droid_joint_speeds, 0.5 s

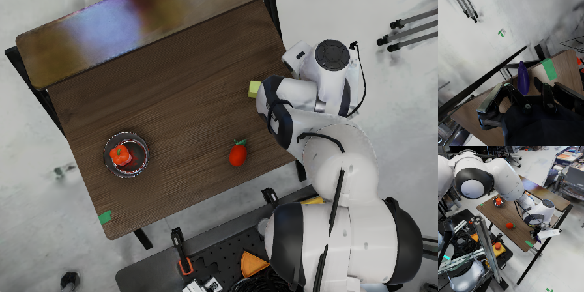R joints -25 47 -2 -103 4 150 -94, 565 -295 18, -1 1 -100, -90 44 1, 59. Camera 370 19 1317, 12 -5 -99, -37 -93 0

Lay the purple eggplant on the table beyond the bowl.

[0.00, 0.00, 0.00, 0.00, 0.00, 0.00, 0.00, 0.78]
